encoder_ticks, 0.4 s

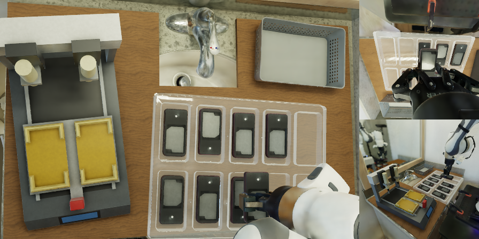R joints -40 -9 22 -163 6 154 -27, 345 -121 120, 0 0 -100, -5 100 0, 54. Camera 435 236 868, 8 -23 -97, 6 -97 23
1598,1947,2297,198,2115,3805,1737,54

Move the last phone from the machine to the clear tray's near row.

1519,2042,2234,234,2037,3858,1672,14
